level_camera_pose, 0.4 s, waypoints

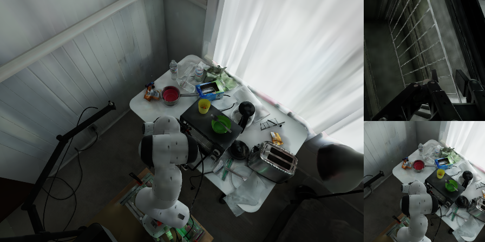R 46 1188 533, 80 56 24, -53 83 -17, 33. Camera 1268, 0 89 45, 100 0 0
R511797383580556524447583483033

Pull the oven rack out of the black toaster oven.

R511798383579557524446582483000
